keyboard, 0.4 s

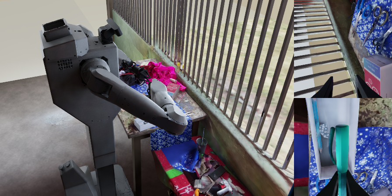R 28 1121 1509, -10 98 17, -49 -20 85, 10. L 13 1057 1791, 77 34 -54, -23 94 26, 31. Camera 1437, 0 56 83, 100 0 0

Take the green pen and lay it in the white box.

R> a10 f18 s11 k7 l5 x10 L> s1
